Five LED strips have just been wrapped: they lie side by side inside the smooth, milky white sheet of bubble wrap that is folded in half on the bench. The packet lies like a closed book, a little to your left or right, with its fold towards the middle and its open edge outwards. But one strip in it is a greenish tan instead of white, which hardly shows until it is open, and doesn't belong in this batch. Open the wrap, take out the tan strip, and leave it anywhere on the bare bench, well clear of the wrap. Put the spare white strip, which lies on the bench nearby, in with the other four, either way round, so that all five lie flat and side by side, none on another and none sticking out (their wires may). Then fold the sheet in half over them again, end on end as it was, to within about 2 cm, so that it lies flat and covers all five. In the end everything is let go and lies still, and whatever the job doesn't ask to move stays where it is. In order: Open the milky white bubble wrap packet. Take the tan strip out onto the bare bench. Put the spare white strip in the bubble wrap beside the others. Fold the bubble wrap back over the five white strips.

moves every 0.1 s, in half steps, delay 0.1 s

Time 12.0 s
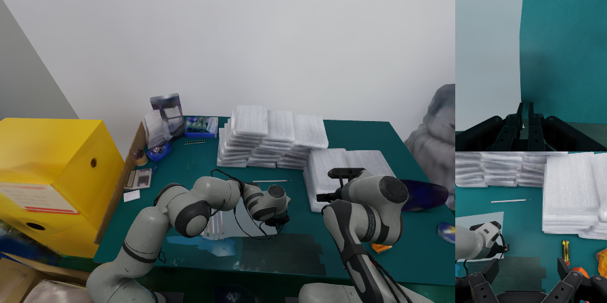C547 R601694361502589546600499497088e579645213 L564786376517599501598483509019e460660336

L500494502500500500511
L501494504
hold
hold
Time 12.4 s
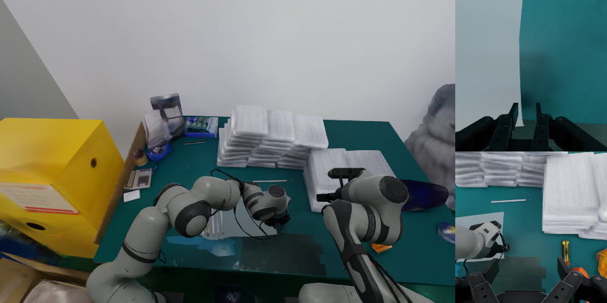C547 R601694361502589546600499497088e579645213 L565785376517599502598483510030e460660336

hold
hold
hold
hold
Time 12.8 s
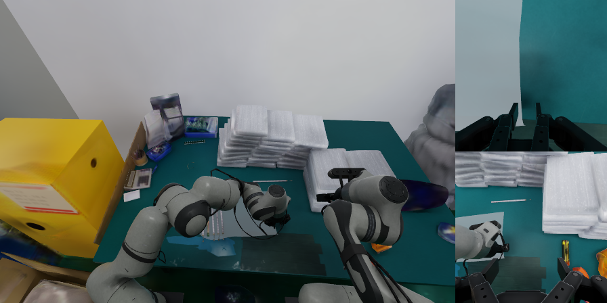C547 R601694361502589546600499497088e580644214 L565785376517599501598483509030e460659336

hold
R492520520498490498460 L482480500500500500488
R484540542495480495460 L463460499500500500488
R481552557495476495460 L451446498500500500490
R485548556495476495460 L441470502500500502500
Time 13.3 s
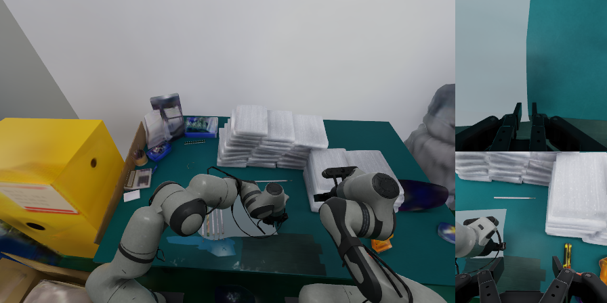C547 R599700366500590544600497507071e582639219 L560780376517599502598483509018e457655336

R485542548495476495461 L436498505
R485542548495478495471 L433510511498500502500
R484544552495478495481 L432504516
R484544552495476495490 L433498511501500504500
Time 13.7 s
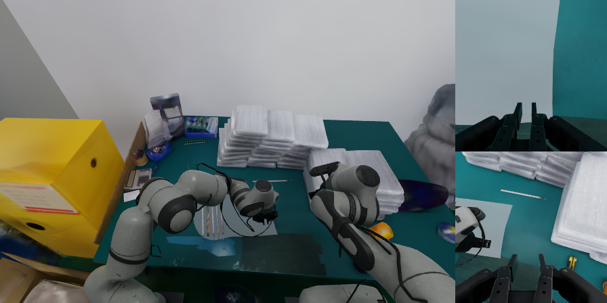C547 R595711378496592539596493527027e589628236 L544778379514599501599486509018e449647334

R484544552495476495500 L435500509
R486544552495476495500 L435502511498500502500
R484544550495476495500 L431504514498500502500
R482544551495478495500 L431504514499500504500
